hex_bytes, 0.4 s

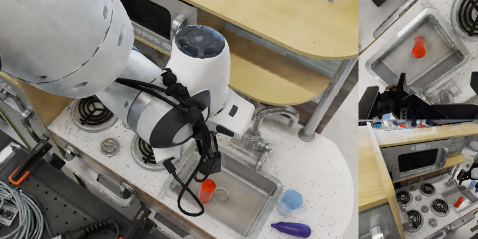R 47 737 362, 3 100 0, -28 1 96, 87. Camera 911, 0 86 51, 100 0 0

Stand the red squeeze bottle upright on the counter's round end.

8016FFA6880C7E38AA00E
